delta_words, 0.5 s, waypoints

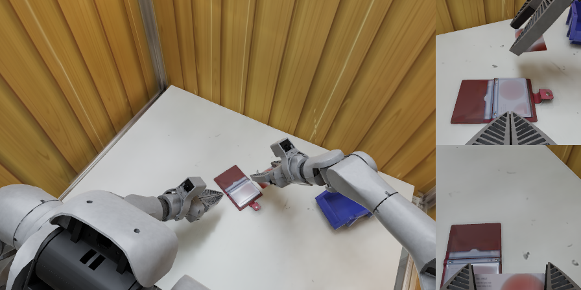R 154 861 506, -34 82 47, 82 1 57, 80. L 4 871 419, 62 64 45, 58 1 -81, 0. Camera 974, 0 81 58, 100 0 0

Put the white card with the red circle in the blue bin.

R right 122 up 17 near 29 tipnear 2 cw 6 tipright 2 close 2 L left 5 up 2 near 5 tipnear 1
